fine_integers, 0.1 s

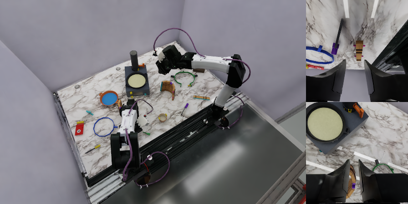R 401 -118 193, 75 22 -63, 40 -90 16, 22. L 174 275 57, 1 15 -99, -100 -7 -2, 45. Camera -183 311 940, 45 -29 -85, -54 -84 0
40068,-11759,19329,-27176,-6876,-13426,2167,17417,27473,5740,-22073,20591,1465,4505

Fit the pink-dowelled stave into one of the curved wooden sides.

40068,-11760,19328,-27177,-6876,-13426,2184,16272,28422,5464,-21913,20470,2098,4470
